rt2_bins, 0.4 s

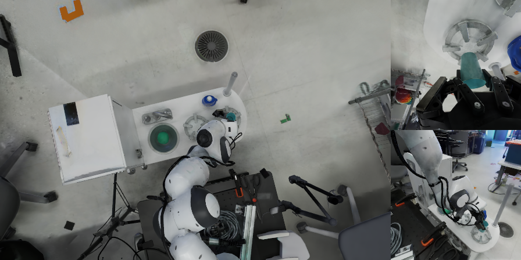R 619 -168 105, 25 -45 -86, 84 54 -4, 48. Camera 497 21 1503, 7 -1 -100, -19 -98 -1

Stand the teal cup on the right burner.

0 128 126 120 124 120 124 233
